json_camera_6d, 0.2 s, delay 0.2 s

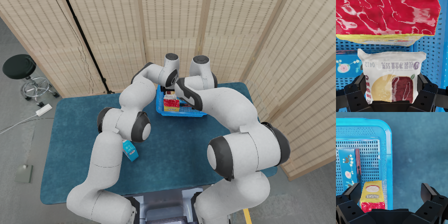R 145 -59 1122, 1 51 86, -5 86 -51, 85. L 20 -121 1306, 0 52 85, -100 -5 3, 66. Camera 1181, 0 -51 -86
{"right": {"position": [0.145, -0.059, 1.122], "rotation": [0.999, 0.040, -0.036, -0.053, 0.859, -0.509], "gripper": 0.085}, "left": {"position": [0.020, -0.121, 1.306], "rotation": [-0.053, 0.852, -0.521, -0.999, -0.047, 0.026], "gripper": 0.066}}

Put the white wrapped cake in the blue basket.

{"right": {"position": [0.145, -0.059, 1.122], "rotation": [0.999, 0.039, -0.035, -0.051, 0.860, -0.508], "gripper": 0.085}, "left": {"position": [0.023, -0.100, 1.346], "rotation": [-0.050, 0.858, -0.512, -0.999, -0.043, 0.027], "gripper": 0.066}}
